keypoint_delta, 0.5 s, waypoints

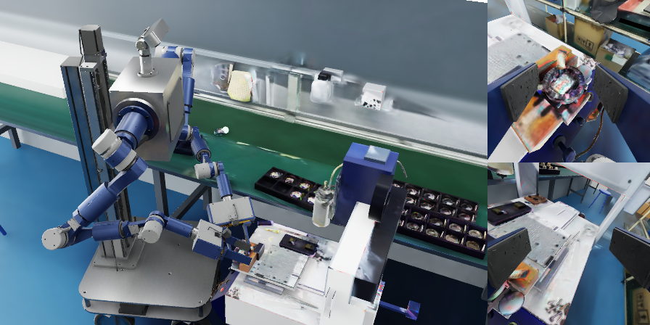R 9 1147 1167, 92 38 -11, 1 -30 -95, 86. L -14 1221 1264, 24 54 -81, -96 1 -28, 59. Camera 1296, 0 56 83, 100 0 0

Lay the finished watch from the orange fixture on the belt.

R500500500500500500500500500 L502501499555499515447499484
